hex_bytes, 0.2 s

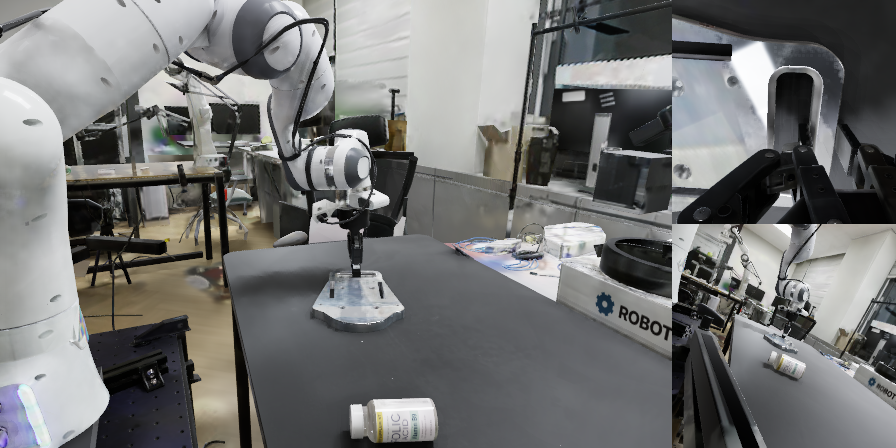R 50 388 1021, 3 100 -2, -4 2 100, 25. Camera 410, 0 25 97, 100 0 0

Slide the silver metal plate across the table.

8018017F37F37FB80E90F
